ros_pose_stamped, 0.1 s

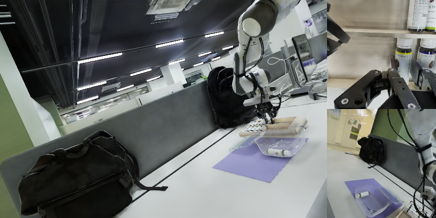R 584 -368 23, 0 0 -100, 100 8 0, 22. Camera 60 579 377, 86 -51 -5, -49 -79 -38
pose: {position: {x: 0.5845, y: -0.3679, z: 0.0227}, orientation: {x: -0.679, y: -0.734, z: -0.002, w: 0.001}}
gripper: {position: 0.0224}

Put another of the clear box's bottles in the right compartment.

pose: {position: {x: 0.5836, y: -0.3687, z: 0.0214}, orientation: {x: -0.679, y: -0.734, z: -0.002, w: 0.001}}
gripper: {position: 0.0329}
